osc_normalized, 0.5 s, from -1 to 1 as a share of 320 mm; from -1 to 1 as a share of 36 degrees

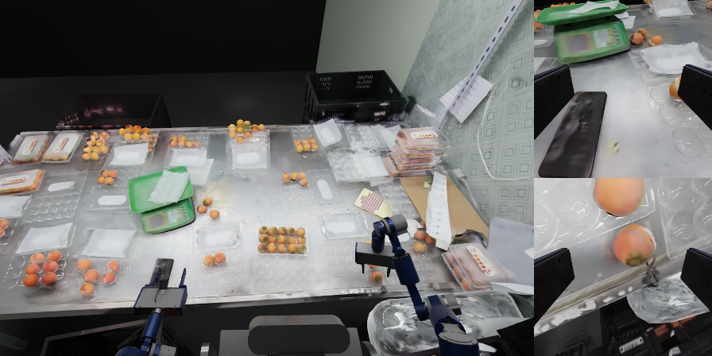R 406 -410 78, -7 -24 -97, -28 -93 25, 86. L 386 399 136, 93 0 -37, -1 -100 -4, 86. Camera -60 57 1200, 66 -2 -76, -2 -100 1

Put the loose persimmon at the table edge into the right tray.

[-0.004, -0.020, -0.025, -0.022, 0.014, -0.021, -0.90, 0.000, 0.000, 0.000, 0.000, 0.000, 0.000, -1.00]
